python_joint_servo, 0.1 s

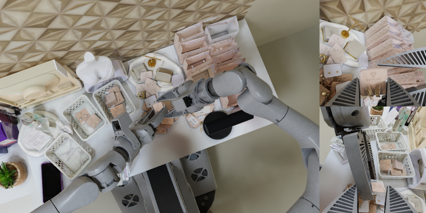R joints -20 -67 -59 -108 29 -26 71, 515 -107 203, 8 62 -78, 98 10 17, 51. L joints -17 55 118 -129 -148 -2 24, 510 -87 184, 41 -67 -62, -17 -73 67, 49. Camera 388 -42 1386, 11 -4 -99, -35 -94 0
right.servo_j([-0.345, -1.170, -1.026, -1.883, 0.508, -0.446, 1.235])
right.gripper.move(0.051)
left.servo_j([-0.299, 0.956, 2.065, -2.249, -2.590, -0.044, 0.414])
left.gripper.move(0.049)

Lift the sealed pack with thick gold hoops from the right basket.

right.servo_j([-0.342, -1.170, -1.026, -1.890, 0.512, -0.459, 1.229])
right.gripper.move(0.045)
left.servo_j([-0.300, 0.955, 2.065, -2.247, -2.593, -0.036, 0.414])
left.gripper.move(0.045)
